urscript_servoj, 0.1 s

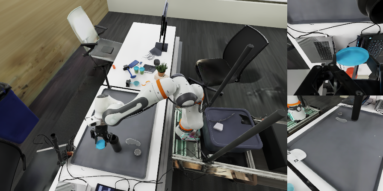R joints 16 11 6 -104 35 125 -85, 586 343 310, 2 53 -85, -100 5 1, 64. Camera 261 591 1258, 11 -59 -80, -98 -19 1
servoj([0.2829, 0.1925, 0.1032, -1.8085, 0.6096, 2.1871, -1.4824])
rq_move(69)

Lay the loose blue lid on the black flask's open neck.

servoj([0.2681, -0.0030, 0.0823, -2.0477, 0.6487, 2.2776, -1.4454])
rq_move(187)
